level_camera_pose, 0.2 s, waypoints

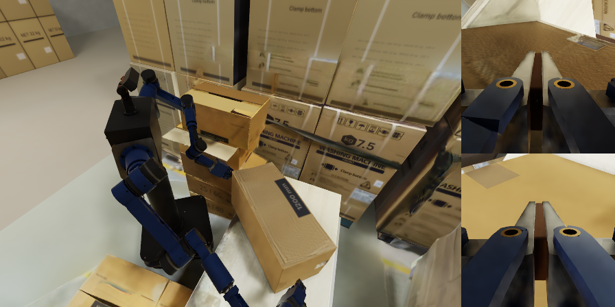R 276 941 287, 48 66 58, -65 71 -27, 0. L 36 944 853, 73 68 10, 61 -71 35, 0. Camera 1150, 0 66 75, 100 0 0
R569735322548566558435571473000 L509736463573568510561429535000

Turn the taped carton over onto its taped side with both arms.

R568736322547566558435571472000 L508736463
